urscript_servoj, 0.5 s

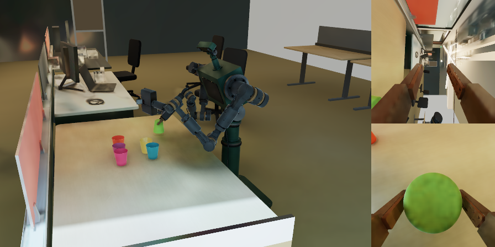R joints 135 -122 37 96 -45 -116 -128, 486 -143 95, 61 -22 -77, -34 -94 -1, 59. L joints -141 -104 118 -107 -46 55 -66, 656 14 324, 39 -92 3, 3 4 100, 30. Base. Head 12 49. Camera 1089 1968 882, -33 -88 -34, -94 35 0
servoj([2.3551, -2.1371, 0.6471, 1.6714, -0.7843, -2.0330, -2.2274]) # right
rq_move(46) # right
servoj([-2.4553, -1.8089, 2.0614, -1.8729, -0.7974, 0.9520, -1.1456]) # left
rq_move(147) # left
set_base([0.000, 0.000, 0.0000])
set_head([0.2007, 0.8485])

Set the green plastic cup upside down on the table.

servoj([2.3548, -2.1364, 0.6451, 1.6690, -0.7857, -2.0330, -2.2249]) # right
rq_move(60) # right
servoj([-2.4729, -1.7815, 2.1489, -1.8771, -0.7122, 1.0342, -1.0731]) # left
rq_move(149) # left
set_base([0.000, 0.000, 0.0001])
set_head([0.2004, 0.8473])
